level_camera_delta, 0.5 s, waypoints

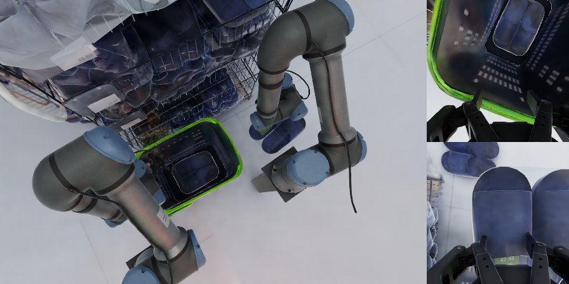R 311 1290 408, 11 98 -15, 65 -19 -73, 58. L -294 1275 85, -2 100 -4, 79 -1 -61, 72. Camera 1729, 0 98 20, 100 0 0

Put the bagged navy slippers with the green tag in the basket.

R370420450500508501460 L398468430504469499501
